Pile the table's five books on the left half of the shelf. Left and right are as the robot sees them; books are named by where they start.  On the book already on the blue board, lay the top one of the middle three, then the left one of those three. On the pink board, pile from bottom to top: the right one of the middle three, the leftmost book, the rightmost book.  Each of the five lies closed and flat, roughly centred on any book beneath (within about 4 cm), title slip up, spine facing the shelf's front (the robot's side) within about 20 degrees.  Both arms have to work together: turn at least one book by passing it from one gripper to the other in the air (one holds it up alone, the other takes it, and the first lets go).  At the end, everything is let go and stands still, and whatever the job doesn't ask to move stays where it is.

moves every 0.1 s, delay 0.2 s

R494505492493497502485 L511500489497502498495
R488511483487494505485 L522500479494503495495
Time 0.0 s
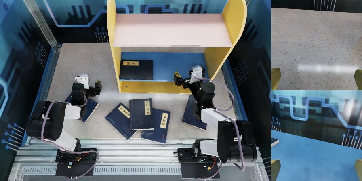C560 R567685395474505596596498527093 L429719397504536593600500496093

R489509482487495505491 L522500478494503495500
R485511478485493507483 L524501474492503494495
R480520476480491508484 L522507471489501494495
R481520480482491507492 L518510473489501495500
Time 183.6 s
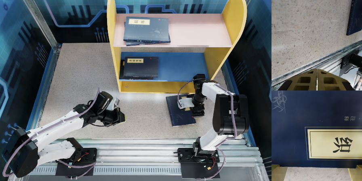C560 R580738362507600499493501600075 L485718333567574508574433500000

R457504494500504504500
R461506494500503504500
R459505493500504504500
R458505493500506504500
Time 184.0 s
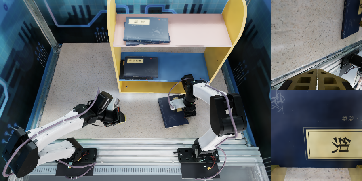C560 R568738362507600501489500599075 L485718333567574508574433500000

R462504494500505504500
R458505494499505504500
R451505494500507504500
R453505495500506504500
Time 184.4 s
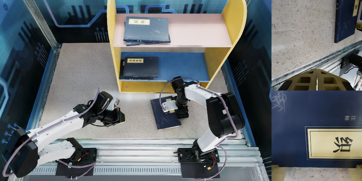C560 R559738360507600501489500599075 L485718333567574508574433500000

R455507496499506505500
R451507497500508505500
R446506496500506504500
R463507497500506505500
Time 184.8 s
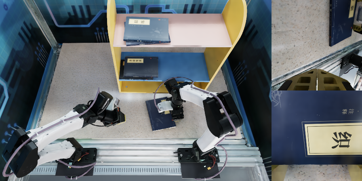C560 R551738358508600501491500600075 L485718333567574508574433500000

R472504500500507505500
R468504500500507505500
R467504501500505505500
R470503501500503506500
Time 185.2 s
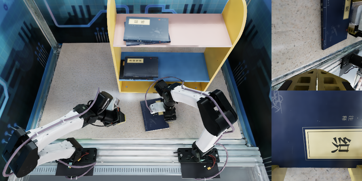C560 R543738357509600501493500600075 L485718333567574508574433500000

R473502502500503506500
R474502502500502506500
R473502502500501506500
R473501502500501505500
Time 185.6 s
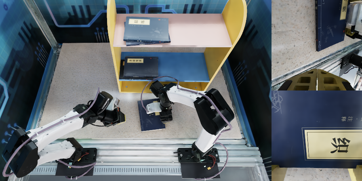C560 R539738356509600500496500600075 L485718333567574508574433500000

R475501502501501505500
R478501503501500505500
R482501504501500505500
R483500505501500505500
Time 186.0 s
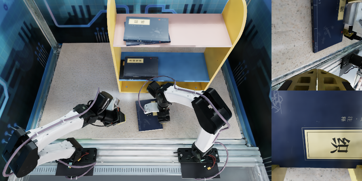C560 R536738355508600500497501600075 L485718333567574508574433500000

R483500505501500505500
R500500500500500500500
R500500500
hold
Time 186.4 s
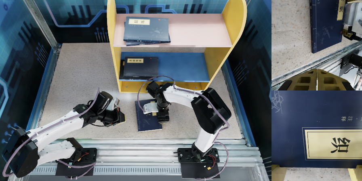C560 R535738355508600499497501600075 L485718333567574508574433500000

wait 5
R504489499502503501500 L504502500
R507478498503507503500 L507504500
R507475496505513505500 L510505500
R507474494507517507500 L512507501
R506480491508521508495 L514508502
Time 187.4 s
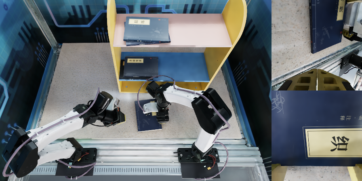C560 R535736355506600500499500600075 L485718333567574508574433500000

R504486491508524508495 L515507503
R500488495510525510494 L515508503501500500500
R494488500512525512500 L515507502
R492487503514526513500 L515506503
